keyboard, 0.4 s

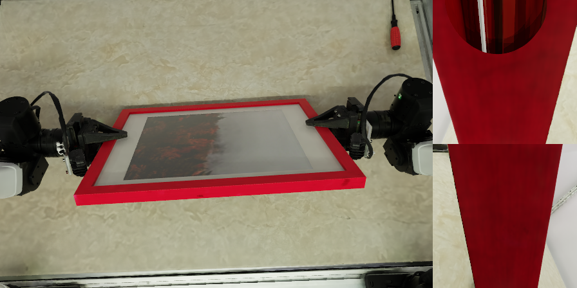R 193 635 197, -100 5 -3, -6 -68 73, 20. L -192 636 171, 100 6 5, 0 68 -73, 20. Camera 758, 0 97 25, 100 0 0

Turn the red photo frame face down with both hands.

R> d3 r21 s20 k25 e2 l1 x13 L> d4 r19 s11 k26 l1 x13
